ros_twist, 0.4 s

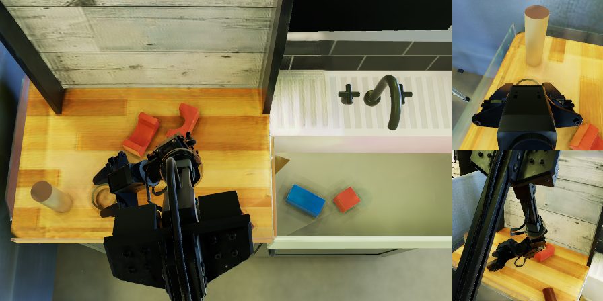R 294 178 110, -23 76 -61, 96 29 0, 40. Camera 150 3 817, 30 -1 -95, 2 -100 1

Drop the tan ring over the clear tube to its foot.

twist: {linear: {x: -0.002, y: 0.000, z: 0.084}, angular: {x: 0.03, y: 0.03, z: 0.01}}
gripper: {position: 0.029}
